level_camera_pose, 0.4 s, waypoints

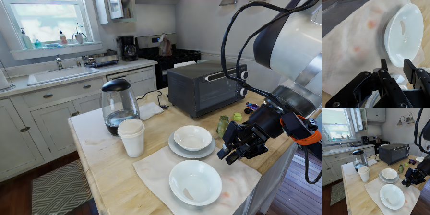R 158 326 315, -66 75 -6, -75 -66 -6, 32. Camera 404, -3 46 89, 100 6 0
R539582329434575494425434494032

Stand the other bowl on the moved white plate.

R539584325434575490426433488032
